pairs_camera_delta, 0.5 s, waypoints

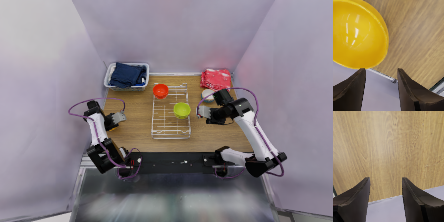R 279 49 800, -22 26 94, 4 -96 28, 36. L -378 102 901, 9 26 96, 41 87 -28, 36. Camera 952, 1 -49 -87

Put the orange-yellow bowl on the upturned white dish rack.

R: position x=+5 y=+8 z=+1 rotation rx=-1.3 ry=-1.0 rz=-0.7 grip=-1 | L: position x=-3 y=+13 z=+11 rotation rx=-1.8 ry=+1.2 rz=-0.8 grip=+1
